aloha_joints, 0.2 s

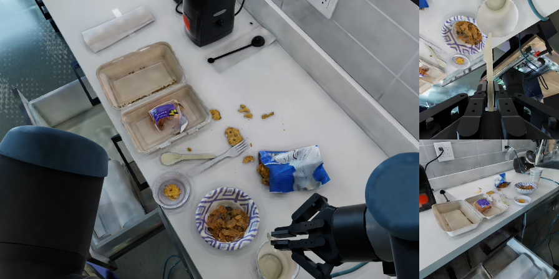R joints -233 -61 52 -41 -88 2, 420 -326 266, -36 54 -76, -83 -56 0, 8. Camera 265 -299 815, 35 30 -89, 65 -76 0
[-4.071, -1.059, 0.915, -0.723, -1.540, 0.038, 0.09]

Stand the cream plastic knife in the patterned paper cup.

[-4.092, -1.049, 0.889, -0.706, -1.555, 0.021, 0.00]
